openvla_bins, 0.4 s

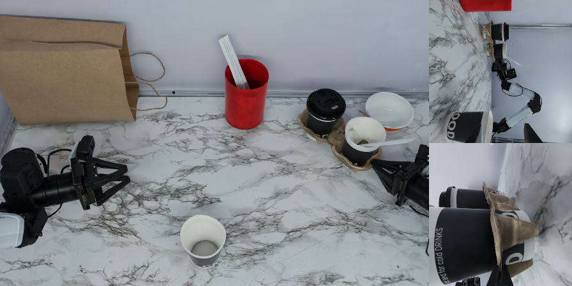R 367 48 928, -63 -48 60, 16 68 72, 3. L -185 65 823, 95 -20 23, 7 -60 -80, 39. Camera 864, -2 -57 -82

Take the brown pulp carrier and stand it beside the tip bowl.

128 128 129 128 127 129 5 128 128 128 128 128 128 108
